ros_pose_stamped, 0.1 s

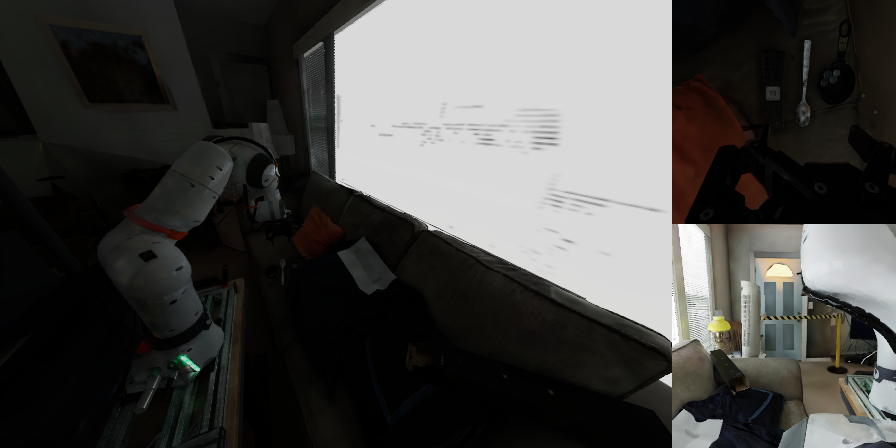R 307 559 138, 3 4 -100, -99 13 -3, 88. Camera 270 -455 794, 31 82 -48, 93 -36 0
pose: {position: {x: 0.3067, y: 0.5594, z: 0.1376}, orientation: {x: -0.661, y: 0.750, z: 0.005, w: 0.027}}
gripper: {position: 0.0882}

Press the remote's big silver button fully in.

pose: {position: {x: 0.3051, y: 0.5562, z: 0.1429}, orientation: {x: -0.663, y: 0.748, z: 0.004, w: 0.024}}
gripper: {position: 0.0878}
